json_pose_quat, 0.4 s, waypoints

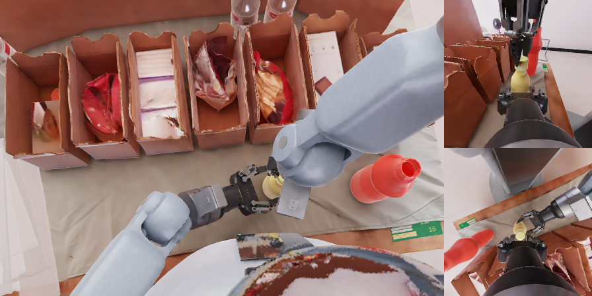R 242 -86 194, 4 -2 -100, 29 96 0, 35. L 240 -83 92, 26 -80 -54, -95 -31 0, 62. Camera 111 47 1170, 19 -1 -98, -4 -100 0
{"right": {"position": [0.242, -0.086, 0.194], "rotation": [0.018, 0.147, 0.989, -0.005], "gripper": 0.035}, "left": {"position": [0.240, -0.083, 0.092], "rotation": [0.282, 0.710, -0.514, 0.389], "gripper": 0.062}}

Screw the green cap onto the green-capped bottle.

{"right": {"position": [0.242, -0.085, 0.190], "rotation": [0.018, 0.148, 0.989, -0.004], "gripper": 0.020}, "left": {"gripper": 0.045}}
